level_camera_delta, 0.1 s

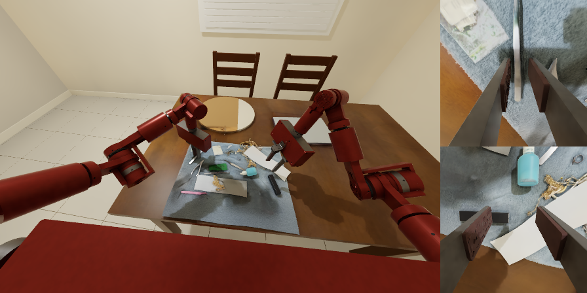R 218 518 360, -25 97 -5, -23 0 97, 48. L -113 585 461, 0 100 0, 79 0 -61, 19. Base. Head 6 49. Camera 616, 0 75 66, 100 0 0

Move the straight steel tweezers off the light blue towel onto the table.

R500500500500500500499 L499503501500500500500 B500500500
